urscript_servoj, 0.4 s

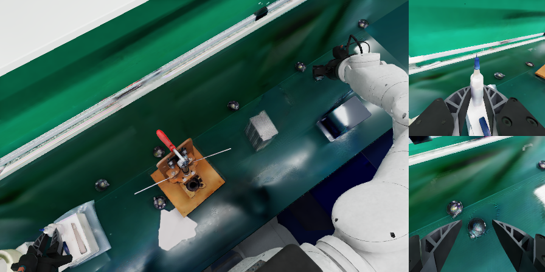R joints -53 -18 8 -42 103 15 10, 384 -696 47, 52 -25 -82, -44 -90 0, 60. L joints 117 -56 -111 -96 -21 13 -41, 402 364 125, 78 -38 -49, -43 -90 0, 25. Camera 148 12 975, 28 -19 -94, -57 -82 0
servoj([-0.9235, -0.3134, 0.1457, -0.7380, 1.7932, 0.2658, 0.1681]) # right
rq_move(85) # right
servoj([2.0370, -0.9777, -1.9405, -1.6722, -0.3638, 0.2197, -0.7110]) # left
rq_move(184) # left

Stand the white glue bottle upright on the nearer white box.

rq_move(84) # right
servoj([2.0306, -0.9784, -1.9267, -1.6559, -0.3630, 0.2097, -0.7057]) # left
rq_move(216) # left
